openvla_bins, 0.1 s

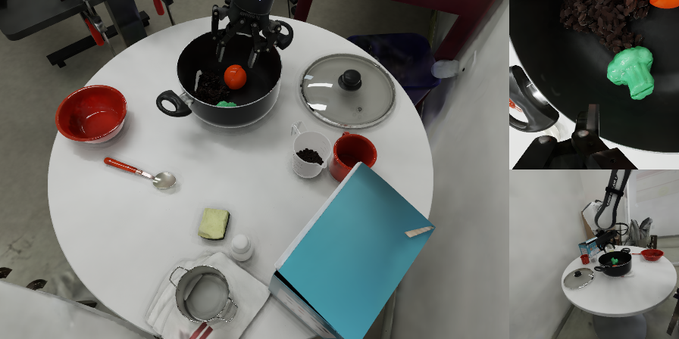R -40 -231 689, -29 64 71, 95 10 31, 63. Camera 674, 0 -46 -89

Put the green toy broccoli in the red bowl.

124 139 139 129 134 131 209
